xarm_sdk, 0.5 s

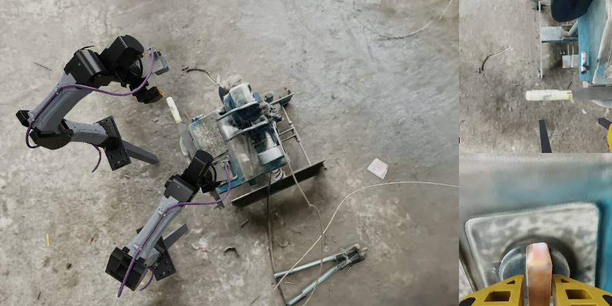R 348 -61 871, 55 -1 -84, -10 -99 -5, 14. L 279 275 1031, 47 -1 -88, -1 -100 1, 93. Camera 356 -130 1962, 5 11 -99, 91 -41 0
right.set_servo_cartesian([348.1, -60.9, 870.8, -176.3, -33.1, -7.8])
right.set_gripper_position(129)
left.set_servo_cartesian([279.4, 275.2, 1031.2, 179.6, -28.2, -0.2])
left.set_gripper_position(850)

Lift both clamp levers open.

right.set_servo_cartesian([345.6, -58.5, 866.3, -175.0, -33.2, -11.2])
right.set_gripper_position(332)
left.set_servo_cartesian([279.3, 275.2, 1031.3, 179.6, -28.2, -0.2])
